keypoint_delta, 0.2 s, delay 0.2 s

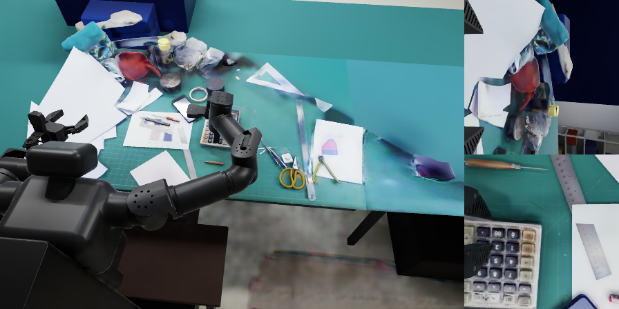R -64 1198 871, -7 99 8, 9 -8 99, 30. L -636 1057 895, 25 28 93, 97 -3 -26, 108. Camera 1257, 0 84 55, 100 0 0

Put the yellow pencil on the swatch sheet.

R556512396503497490494503482
